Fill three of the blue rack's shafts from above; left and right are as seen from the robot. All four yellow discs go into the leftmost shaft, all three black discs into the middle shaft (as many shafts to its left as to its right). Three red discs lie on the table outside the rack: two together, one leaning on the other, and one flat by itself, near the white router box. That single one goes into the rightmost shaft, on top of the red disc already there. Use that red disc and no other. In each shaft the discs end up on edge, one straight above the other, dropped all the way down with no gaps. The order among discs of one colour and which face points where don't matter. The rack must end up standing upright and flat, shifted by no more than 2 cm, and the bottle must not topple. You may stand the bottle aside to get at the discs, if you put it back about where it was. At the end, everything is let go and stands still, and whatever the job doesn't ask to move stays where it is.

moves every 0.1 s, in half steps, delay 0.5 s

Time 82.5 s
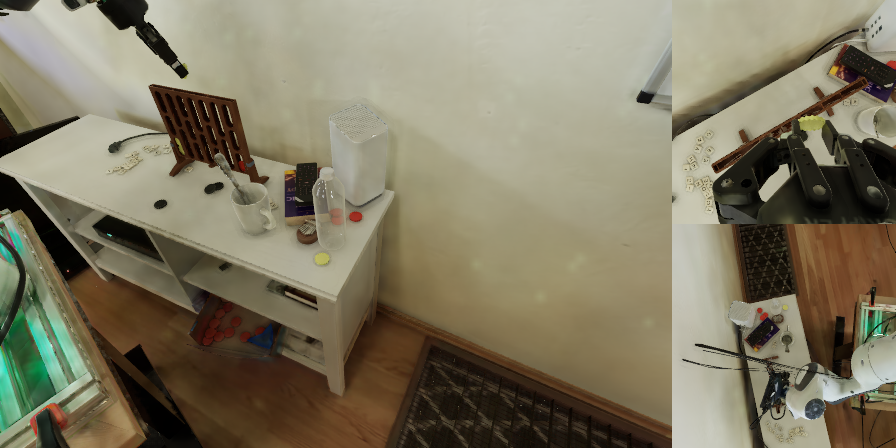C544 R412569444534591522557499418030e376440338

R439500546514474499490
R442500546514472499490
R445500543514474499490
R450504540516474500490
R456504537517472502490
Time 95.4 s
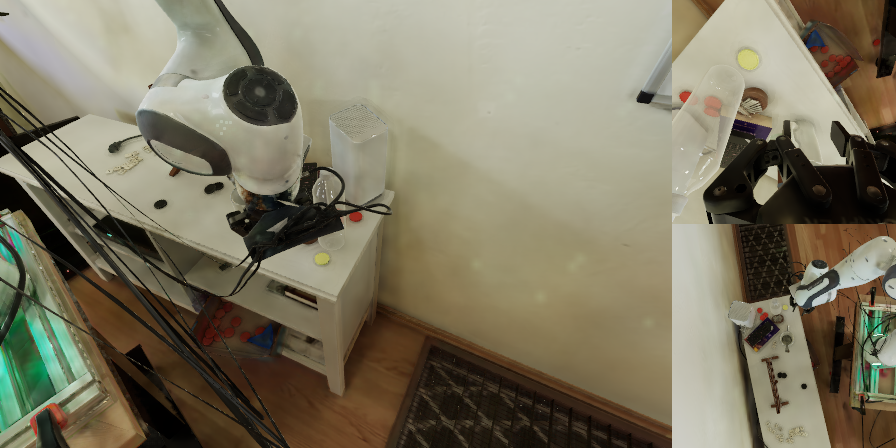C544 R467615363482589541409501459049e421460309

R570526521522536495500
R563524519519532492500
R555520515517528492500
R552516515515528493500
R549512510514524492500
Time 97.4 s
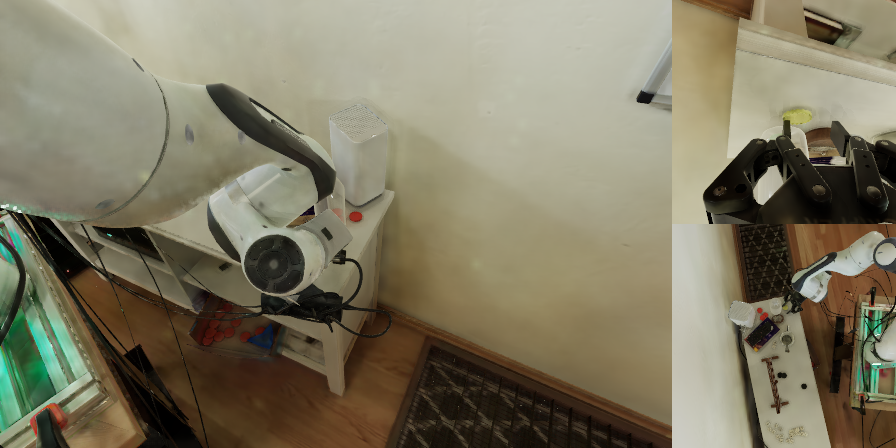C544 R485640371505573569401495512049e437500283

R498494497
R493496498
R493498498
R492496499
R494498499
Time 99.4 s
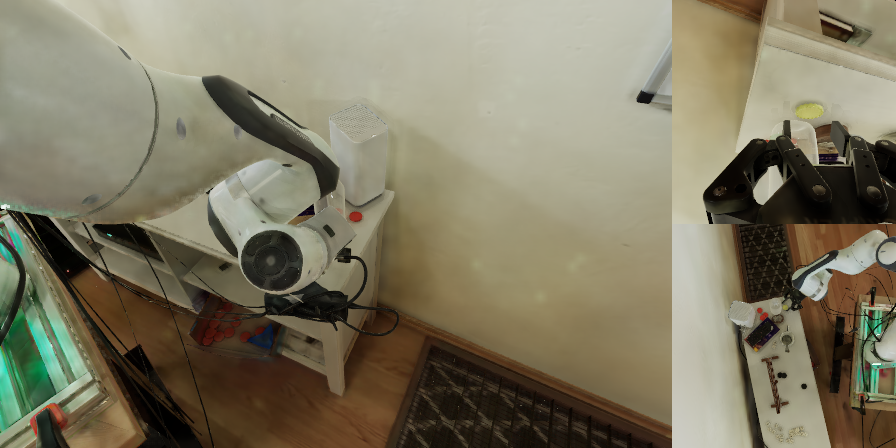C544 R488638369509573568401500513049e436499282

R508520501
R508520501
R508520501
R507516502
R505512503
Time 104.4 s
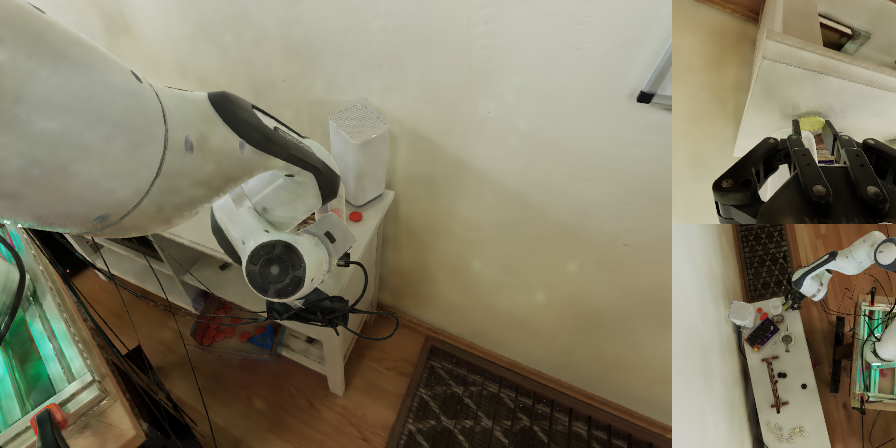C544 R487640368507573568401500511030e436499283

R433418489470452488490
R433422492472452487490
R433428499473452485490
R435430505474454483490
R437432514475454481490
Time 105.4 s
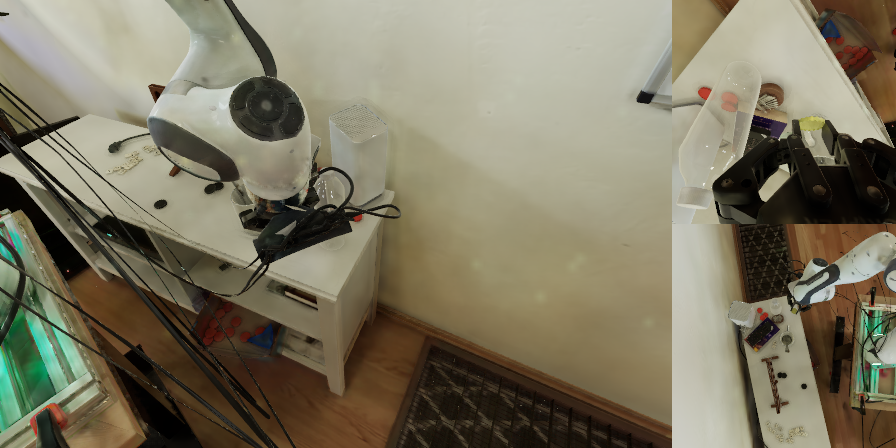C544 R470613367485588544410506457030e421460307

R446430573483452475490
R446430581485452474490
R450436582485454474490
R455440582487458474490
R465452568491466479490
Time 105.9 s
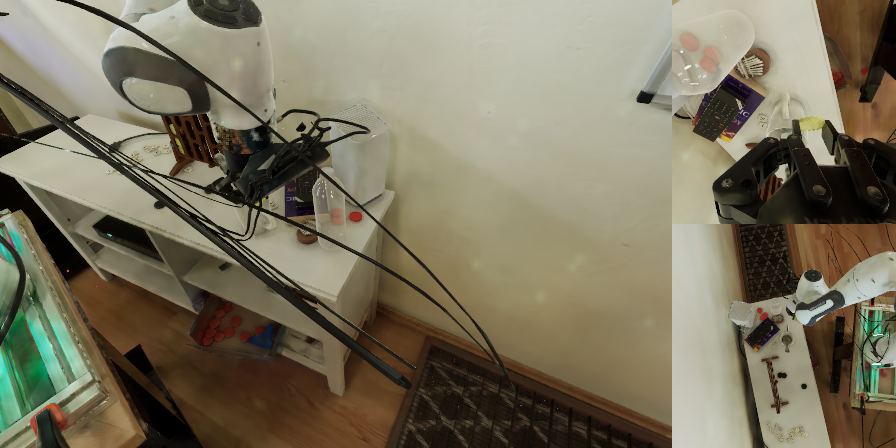C544 R458602374485595527428508431030e407448320

R467456572494466482490
R468458576494466482490
R470462575495468484490
R464460584496466482490
R463458593498464481490
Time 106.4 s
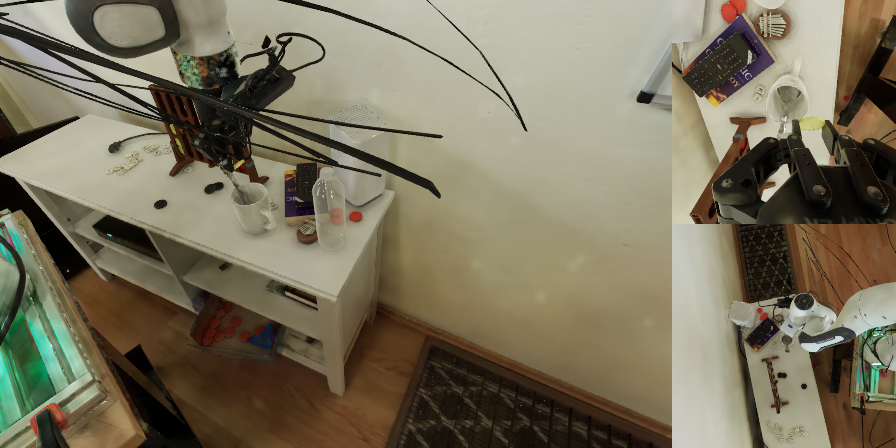C544 R448591387493599513451508413030e390442329

R467460590499468483490
R463460595499466483490
R461458599499464483490
R463462595500466487490
R458462599502466486490
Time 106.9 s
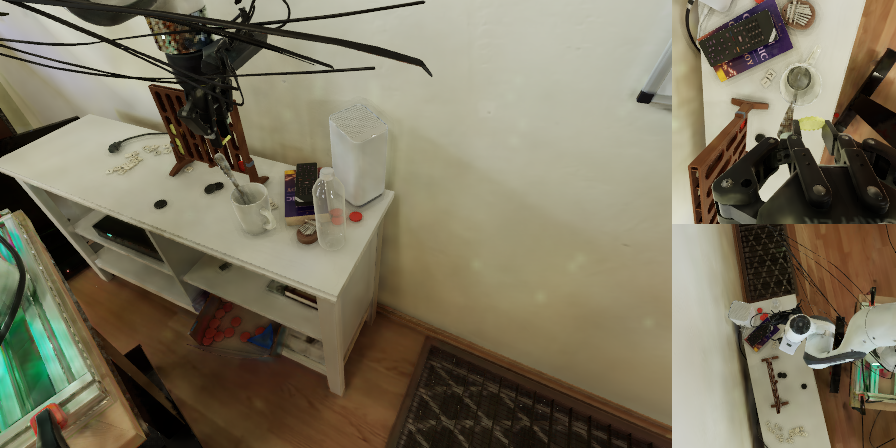C544 R442584397502600506471507405030e381440332

R457462603502462486490
R459468596503466488490
R451468600503464488490
R445468602504462486490
R449472594504466489490
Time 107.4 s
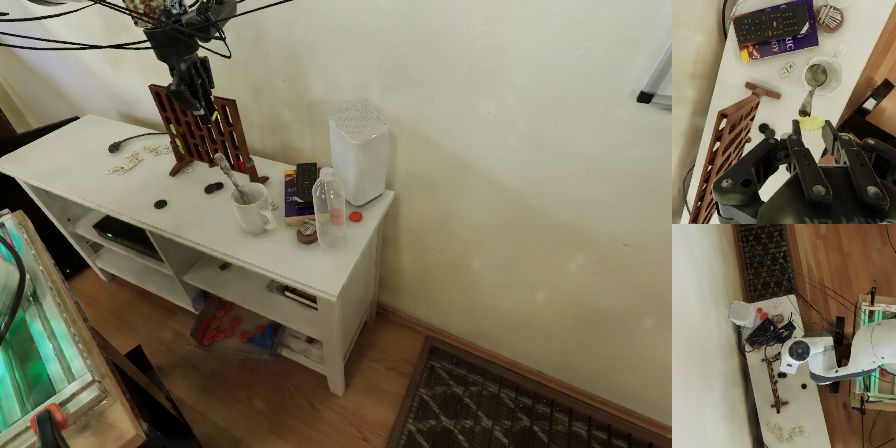C544 R435579409512599504492505400030e374439334

R442474597506464488490
R437474601506460488490
R444478590507466492490
R433480593508462494490
R426482597509458493490
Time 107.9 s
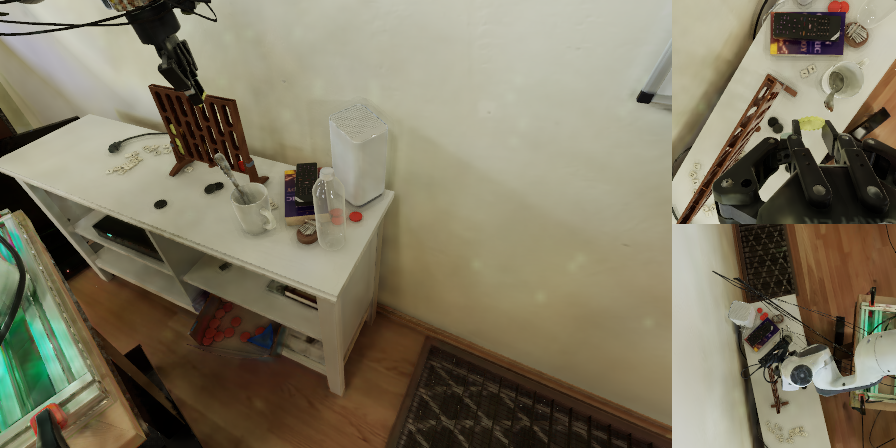C544 R427574421522597505513502401030e372439335

R434486588510464497490
R423490594512462499490
R417490598513456497490
R427492588514464502490
R418494590515460503490
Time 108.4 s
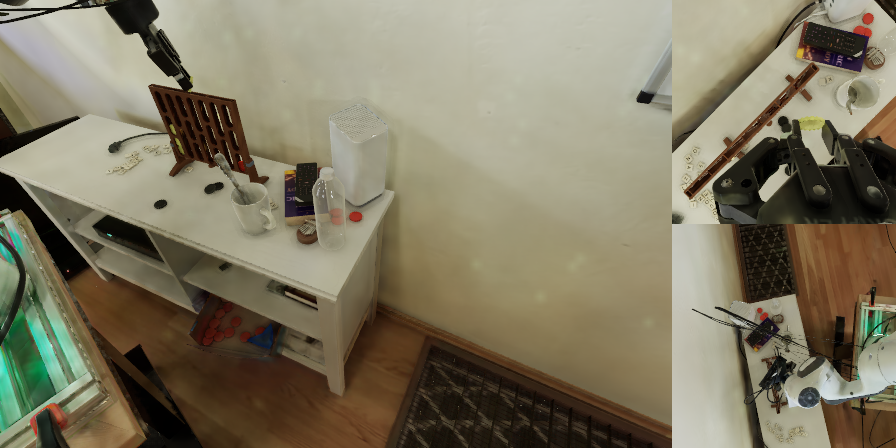C544 R419570431532594510534498406030e370439336

R412494592516454500490
R402496595517448499490
R395500596517446502490
R414500578513460507490
R417504573515460509490
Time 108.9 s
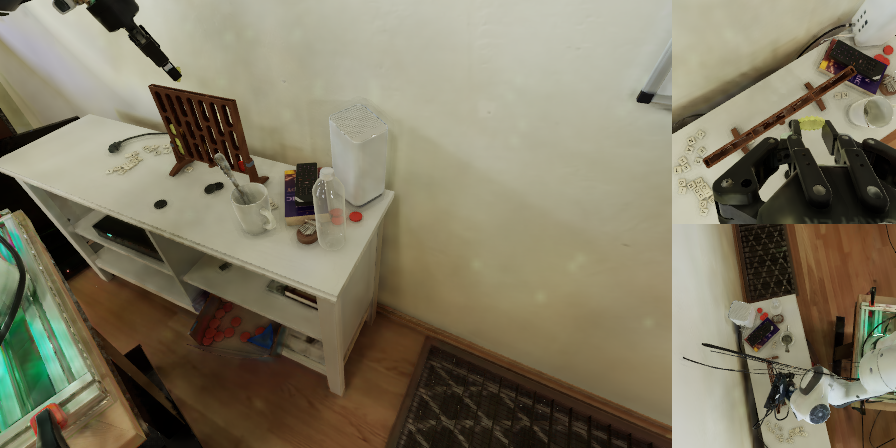C544 R411569440538591518553495415030e370439337

R423504571516458510490
R428504564516462510490
R431510557514460512490
R434512555514460512490
R437512550514464514490
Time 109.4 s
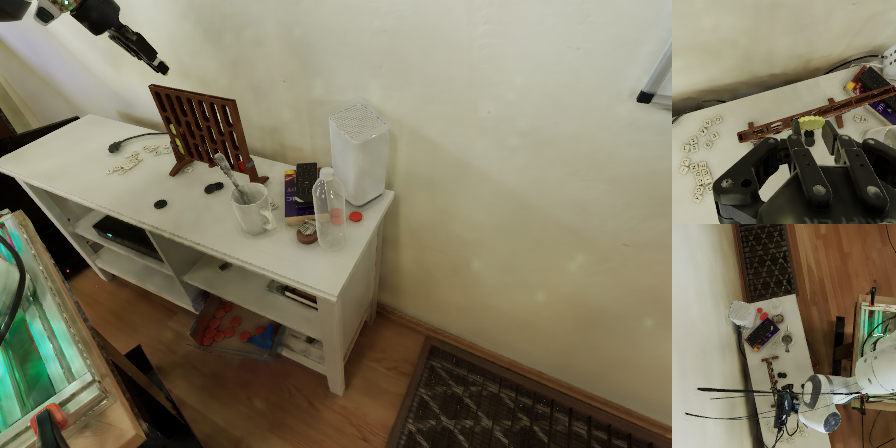C544 R400569448539586532573492432030e374440339

R445516543510474515490
R451516538508482517490
R453518537506488518490
R453518534505490516490
R456518532504492518490
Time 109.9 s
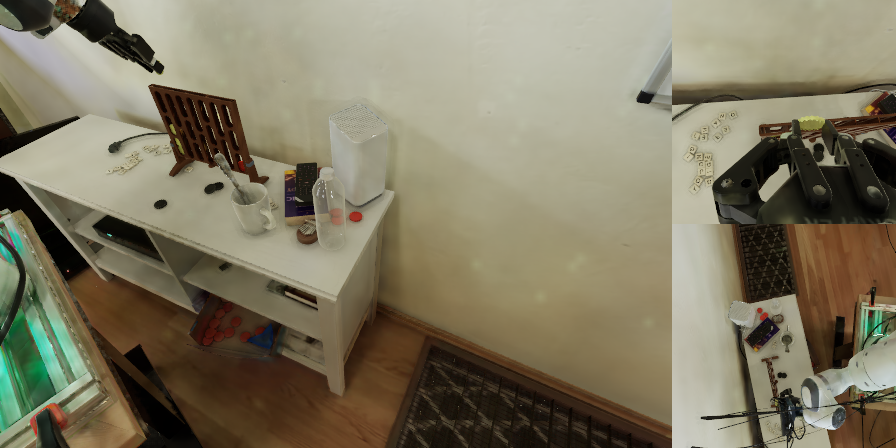C544 R394570453535582545585492449030e379441341

R459516532504492515490
R462510533503494513490
R462506533503494513490
R462502533503494513490
R462500530503494513490
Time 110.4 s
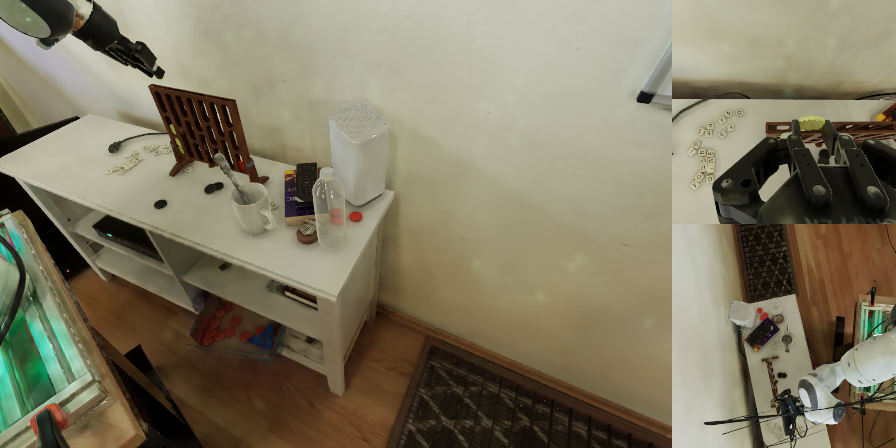C544 R393573454531581549589494454030e384443343

R464500528503494513490
R464500528503494513490
R467502526501494512490
R475502517502496509490
R485502510501496507490
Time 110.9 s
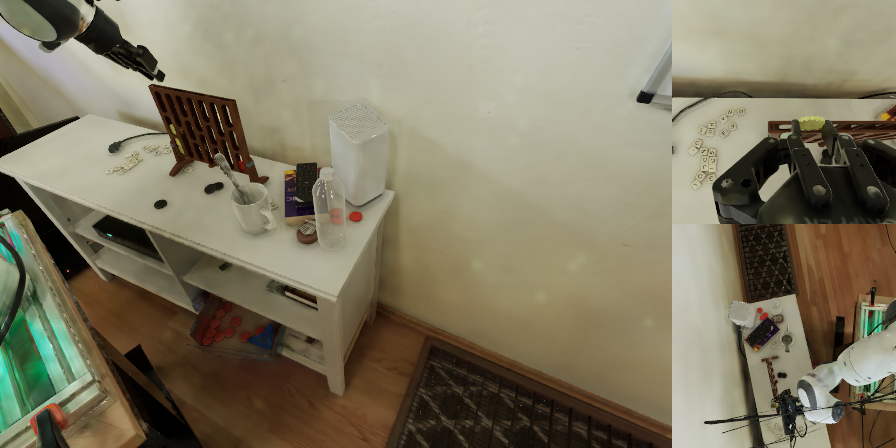C544 R392575455530581550589495455030e386444344

R492500503
hold
R503496498
R506496495
R506498495
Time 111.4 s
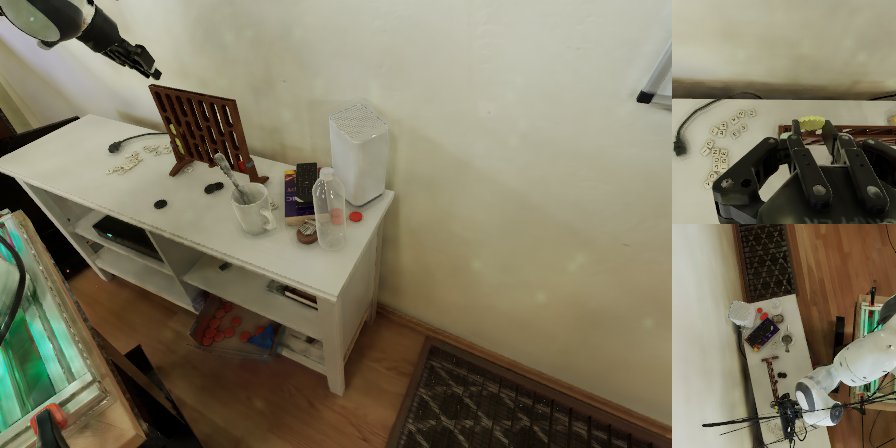C544 R388575458526582551590499456030e388445346

R506498495
R503498495
R502498496
R502498496
R502498496
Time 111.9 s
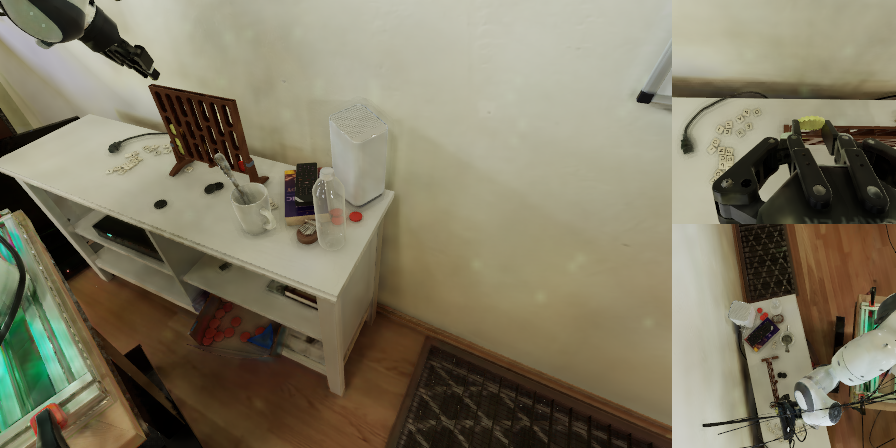C544 R387575459523582552590501457030e389446346

R502498496
R501498494
R499498496
R499500496
R499500496
R499502496
hold
R499506498
R497512500
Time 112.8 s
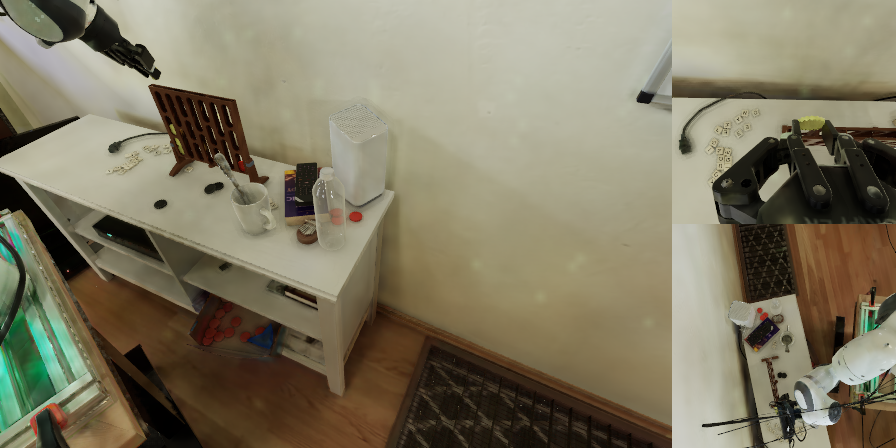C544 R388575459524582552591500457030e389446346

R497514500
R497512502
R498510504
R499508506
R499508506
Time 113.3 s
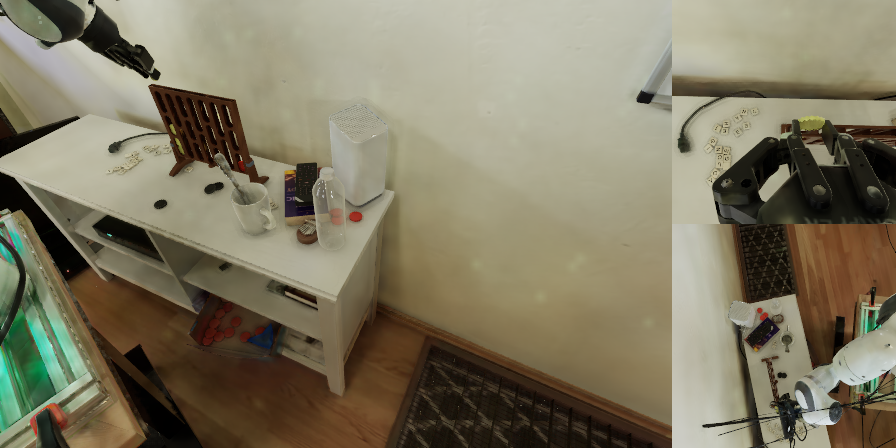C544 R388575458524582551591500458030e389446346

R499508506
R499508506
R499508506
R501506507
R499502508
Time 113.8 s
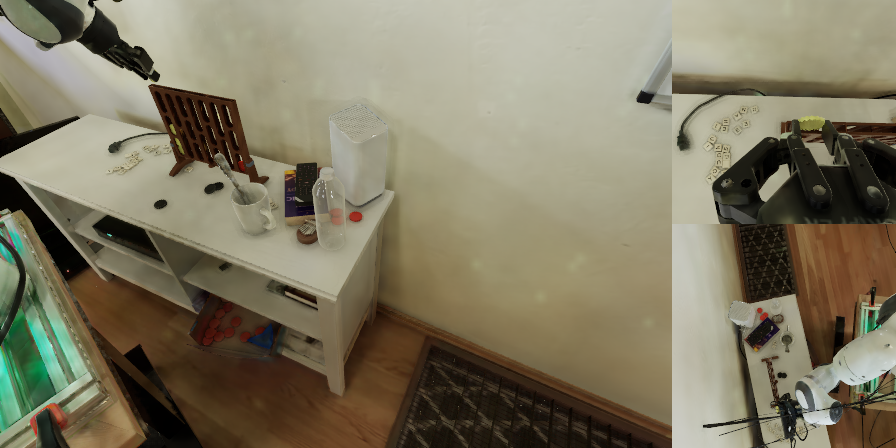C544 R387576457524583551591500458030e389446346

R499498508
R499496508
R501496507
R501498504
hold
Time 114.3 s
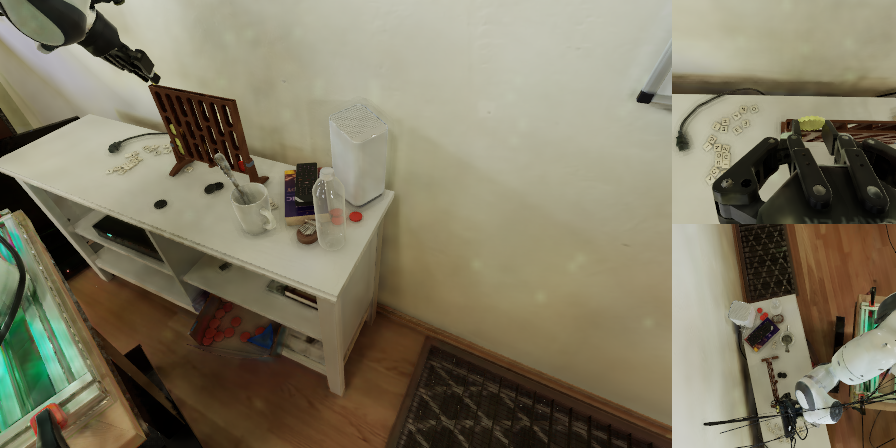C544 R388577457524583551590500457030e390446346

hold
hold
R502504499
R500508500
R500512500
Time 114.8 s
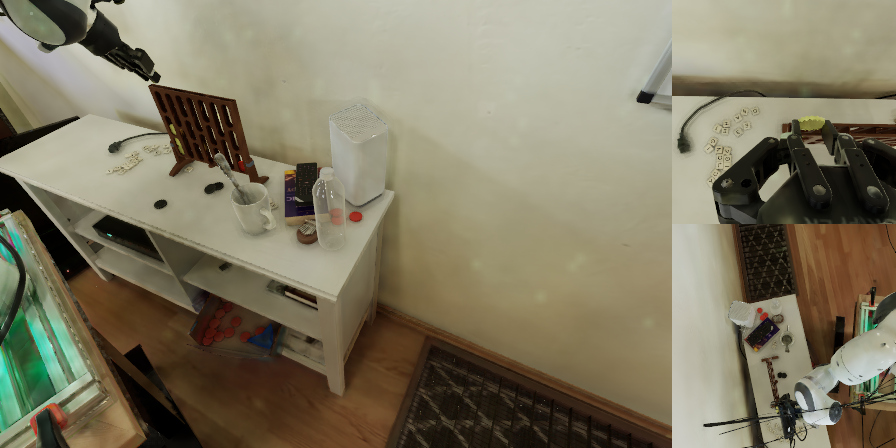C544 R387576458524582552590500457030e390447347

R498514501
R498514501
R498514501
R497514500
R497514500
R497510500
R498506501
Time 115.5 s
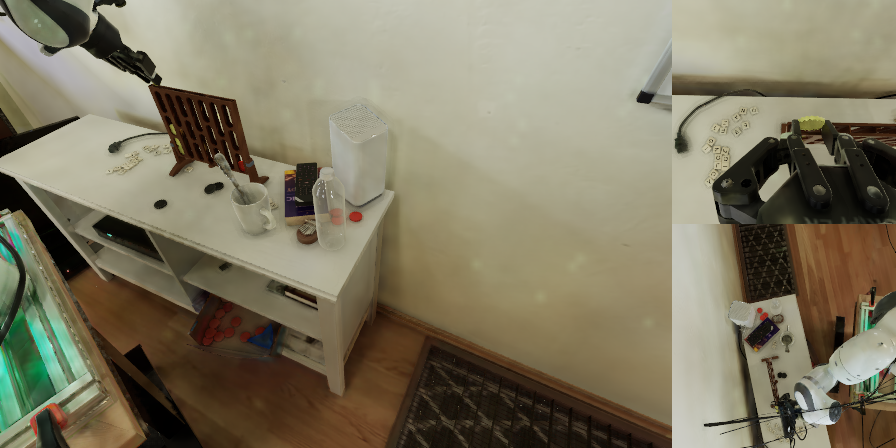C544 R388578458524582551590500457030e391447348

R499506498
R499506498
R498506497
R498506497
R498506497
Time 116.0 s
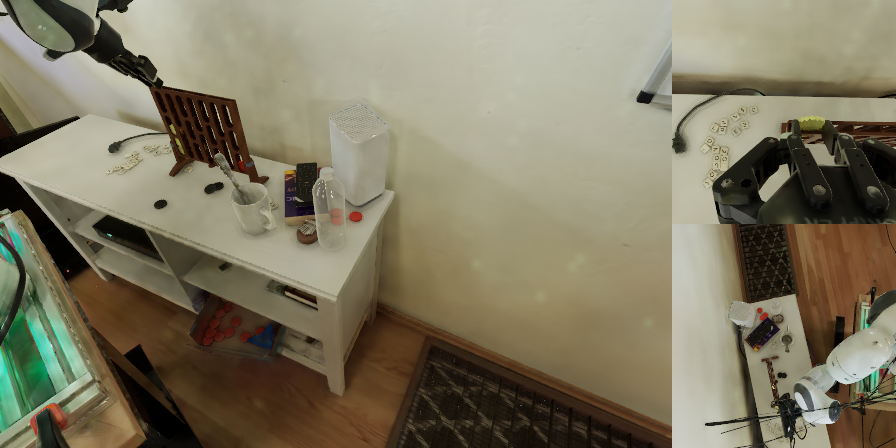C544 R388580458524582552590500457030e393448349

R498506497
R498506497
R498506497498500501519
R498506497498500501519
R498506497498500501519
R500504497498502501511
R503502498
R503500498
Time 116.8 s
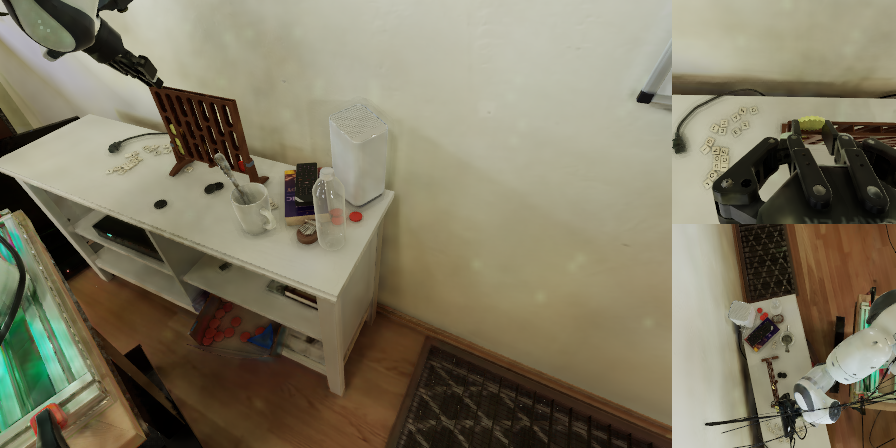C544 R388580458524582552590500457030e393448349

hold
hold
hold
hold
hold
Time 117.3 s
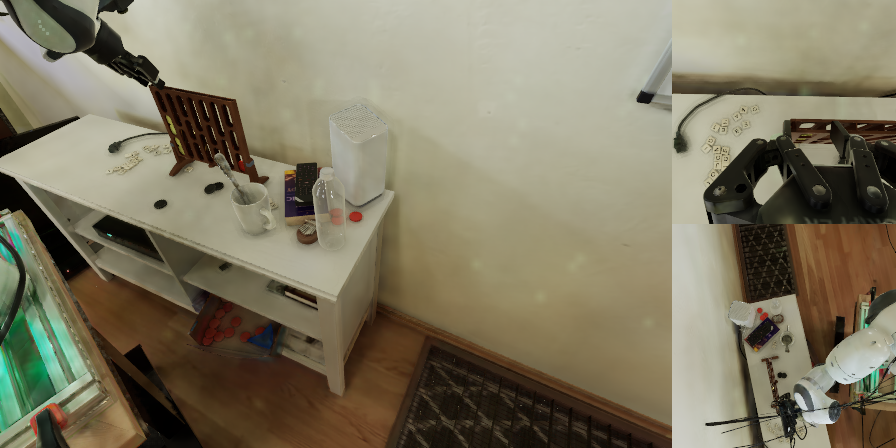C544 R387581458524582552590500457049e393449349

hold
R502494496498506501500
R502488493495510504500
R499490483493520508500
R497490474490524510500
R493500462488530514500
R491508453488534517500
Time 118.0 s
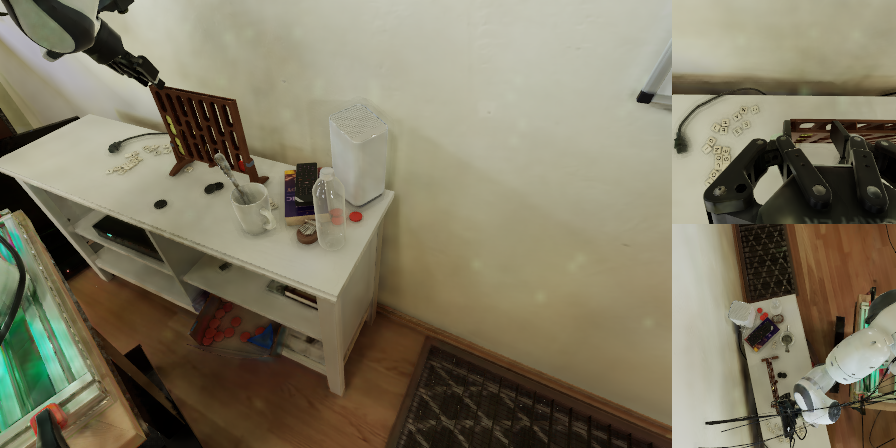C544 R387581458524582551590501456049e393449349

R488518446489536519500
R486528440488536520500
R485538436487538523500
R485544436490540526500
R482544445491540527500
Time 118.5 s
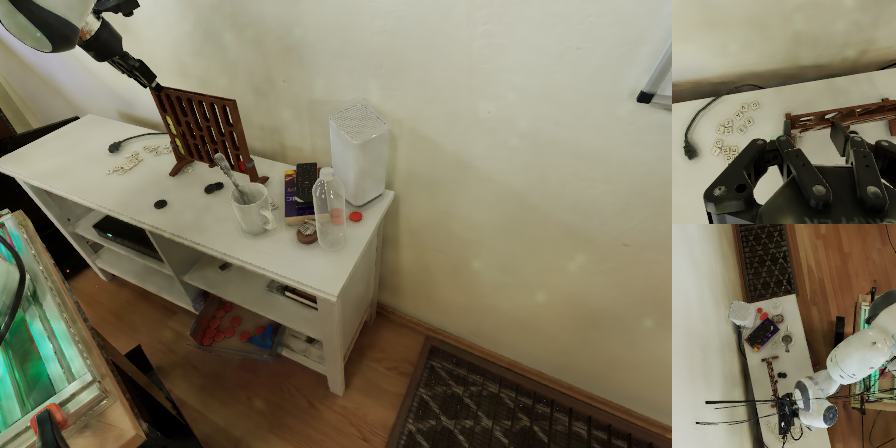C544 R386582456522588543581508441049e393449349

R479546451492540532500
R474544457493540533500
R470544462493540536500
R466542466494538538500
R464540470495538539500
